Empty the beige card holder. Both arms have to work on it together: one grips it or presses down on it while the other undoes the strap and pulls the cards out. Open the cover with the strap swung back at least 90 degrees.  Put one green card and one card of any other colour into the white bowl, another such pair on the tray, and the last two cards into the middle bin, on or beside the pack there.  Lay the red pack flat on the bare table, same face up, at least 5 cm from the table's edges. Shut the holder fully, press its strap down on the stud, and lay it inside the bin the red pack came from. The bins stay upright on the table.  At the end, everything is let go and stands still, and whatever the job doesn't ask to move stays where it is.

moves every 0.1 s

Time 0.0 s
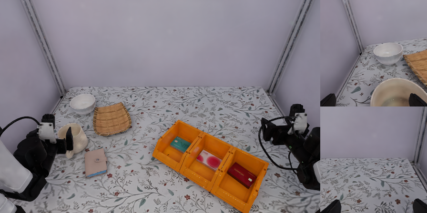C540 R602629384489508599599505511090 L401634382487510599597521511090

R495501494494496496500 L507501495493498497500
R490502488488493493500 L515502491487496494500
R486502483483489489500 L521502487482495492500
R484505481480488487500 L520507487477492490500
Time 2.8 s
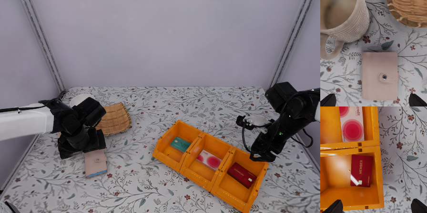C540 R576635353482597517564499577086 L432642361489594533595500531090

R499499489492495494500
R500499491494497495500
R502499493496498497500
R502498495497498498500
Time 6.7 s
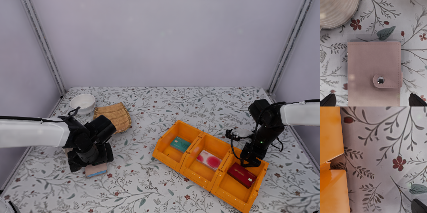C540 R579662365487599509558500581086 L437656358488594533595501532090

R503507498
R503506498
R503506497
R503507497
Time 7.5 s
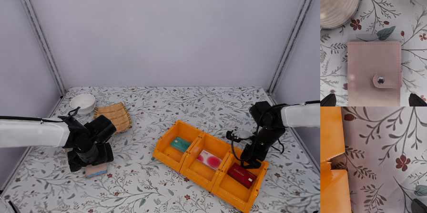C540 R579664364485598509559502581086 L437656358488594533595501532090

R502501502
R502500501
hold
hold
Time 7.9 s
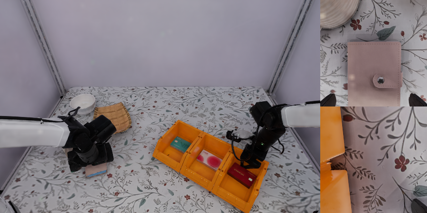C540 R579664364484598509559502581086 L437656358488594533595501532090

hold
R498500496 L501501498
R496500493 L501501498
R493500489 L501502498
R490498488
R488496487 L501505499
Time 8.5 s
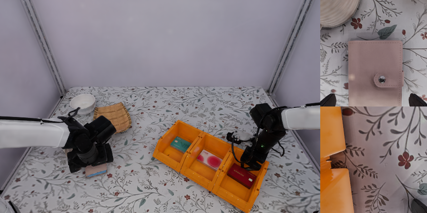C540 R579665363486599510560500580086 L436657358488594533595501531090

R485496483 L501509500
R484497480 L501513500
R484498478 L502514502
R488498482497499501500 L504516503
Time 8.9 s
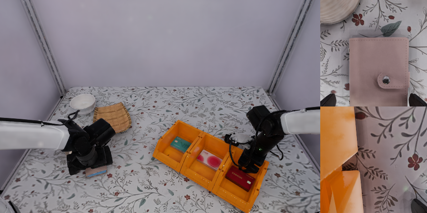C540 R576664360487598513560498580085 L435659357488594532595502531090

R491498485497499501500 L504518504
R494489489497499501500 L504515504
R496481491497499501500 L504510503
R495466491497499501500 L504505504
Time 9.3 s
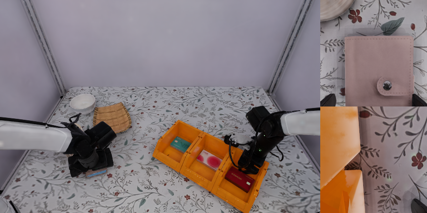C540 R576664359488599512560498580085 L436662357488594532595502531090

R495452492497499501500 L503505503
R494451495 L502505502
R493449491 L502505502500499500476
R494451485497499501500 L502504501500499500476
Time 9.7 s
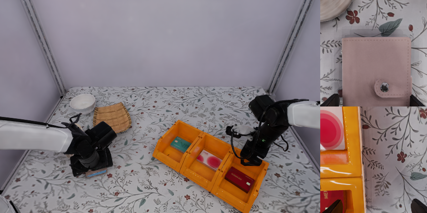C540 R576652361488598513560497580085 L436662358488594533595501532078

R494460484496499501500 L501503501500500500485
R489466472497499502490 L501503501500500500492
R484476461497499502490 L501503501500500500492
R482480454496499501494 L501503501500500500492
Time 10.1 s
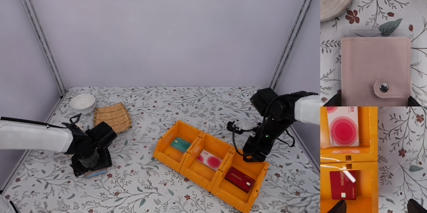C540 R573644356487598513559497580076 L436662358488594533595501532074

R486486462496499501500 L501503501
R490491467495501501492 L501503501
R493494470495501500492 L501503500
R492494469496501500494 L501503501
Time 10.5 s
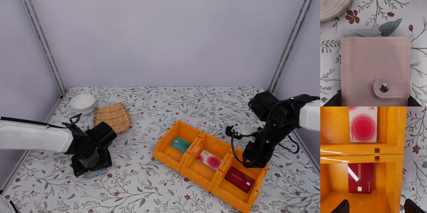C540 R570642349486598512559498581069 L436662358488594533595501532074

R491492471 L501503501
R493492475 L501503501
R495494478497501501500 L501503501
R496495479497500500500 L501503501
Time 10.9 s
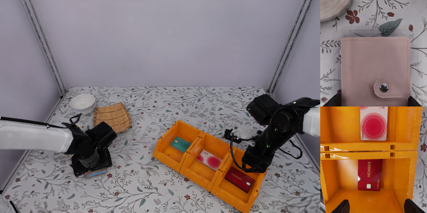C540 R568641345486598512559498580068 L436662358488594533595501532074

R496495479497500500500 L501503501
R496494479 L501503501
R496494480 L501503501
R498495483 L501502501
